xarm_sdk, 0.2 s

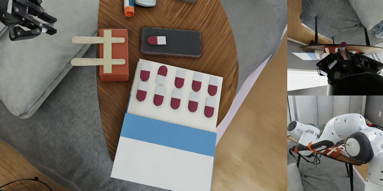R 595 -247 81, 10 -57 -81, 99 16 1, 25. Camera 299 -480 629, 27 0 -96, 10 -99 3
arm.set_servo_cartesian([595.2, -246.8, 80.7, 179.6, 35.6, 99.1])
arm.set_gripper_position(238)

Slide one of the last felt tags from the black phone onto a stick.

arm.set_servo_cartesian([579.4, -252.8, 52.2, 179.5, 36.1, 97.7])
arm.set_gripper_position(0)
